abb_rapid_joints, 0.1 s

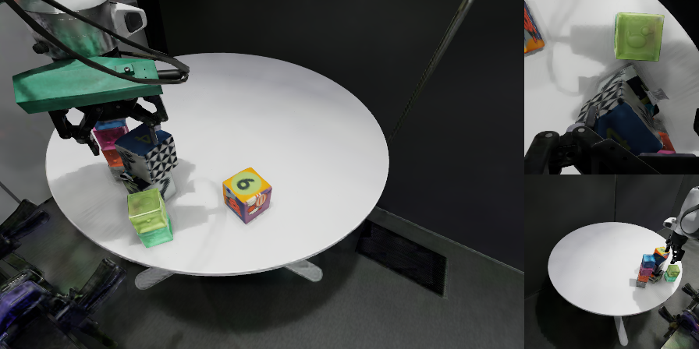R joints 2 7 -12 -150 5 158 -66, 430 -82 185, 1 0 -100, -79 61 -1, 84. Camera 247 -426 493, 61 29 -74, 50 -87 7
MoveAbsJ [1.6,6.7,-12.0,-150.2,4.8,157.9,-66.0], vmax, fine, tool0;
g_MoveTo 83.9;

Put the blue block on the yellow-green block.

MoveAbsJ [7.3,1.5,-9.4,-146.0,0.6,147.7,-51.5], vmax, fine, tool0;
g_MoveTo 84.2;
